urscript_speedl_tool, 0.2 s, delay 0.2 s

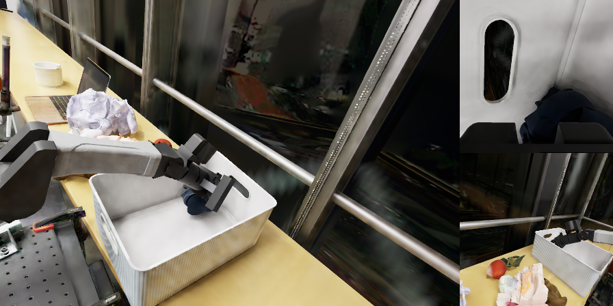R 25 469 616, 54 64 54, -36 76 -54, 9. Camera 560, 11 49 87, 97 -22 0

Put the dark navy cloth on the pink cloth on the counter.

speedl(in_tool([0.013, -0.086, -0.140, 0.14, 0.02, 0.00]), a=5)
rq_move(255)
